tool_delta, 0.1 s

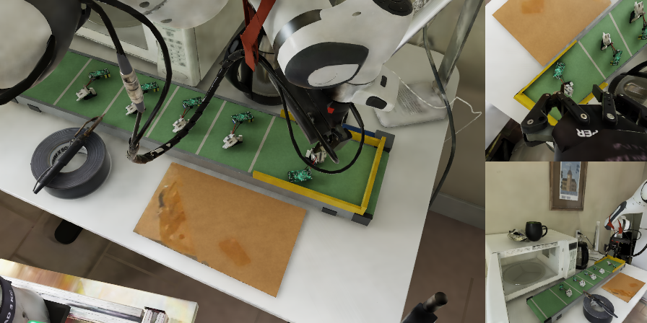R 132 688 488, -15 99 7, -44 -13 89, 66. Camera 818, 0 85 53, 100 0 0

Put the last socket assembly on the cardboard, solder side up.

R486485505501501498499
